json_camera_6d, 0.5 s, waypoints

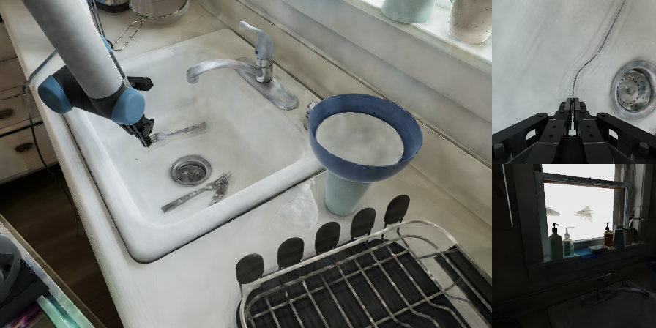R -281 -66 1006, 24 70 67, 87 14 -47, 3. Camera 557, 0 -68 -73
{"arm": {"position": [-0.281, -0.066, 1.006], "rotation": [0.422, -0.701, 0.575, 0.873, 0.143, -0.466], "gripper": 0.003}}

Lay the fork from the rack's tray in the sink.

{"arm": {"position": [-0.281, -0.065, 1.008], "rotation": [0.425, -0.701, 0.573, 0.871, 0.145, -0.469], "gripper": 0.034}}
